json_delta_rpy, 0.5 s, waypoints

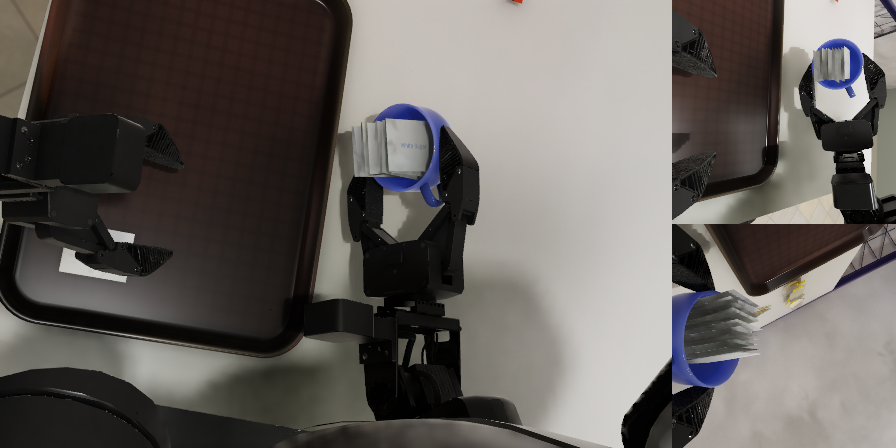R 373 -17 110, 97 22 -9, 18 -46 87, 85. L 238 182 98, 14 -73 -67, -99 -16 -3, 74. Camera 88 233 875, 22 -24 -94, 23 -93 29

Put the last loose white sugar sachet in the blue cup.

{"right": {"position": {"x": 0.1, "y": -0.2, "z": 0.2}, "grip": 0.76}, "left": {"position": {"x": -46.4, "y": 82.4, "z": -44.1}, "rotation": {"roll": -7.1, "pitch": 0.7, "yaw": -3.4}, "grip": 0.84}}
